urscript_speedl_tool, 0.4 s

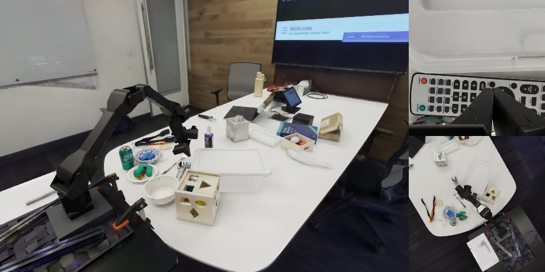R -86 517 845, 33 94 -4, -7 -2 -100, 0. Camera 638, -1 45 90, 100 2 0

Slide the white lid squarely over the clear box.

speedl(in_tool([0.016, 0.003, 0.017, 0.00, 0.00, 0.00]), a=5)
rq_move(255)
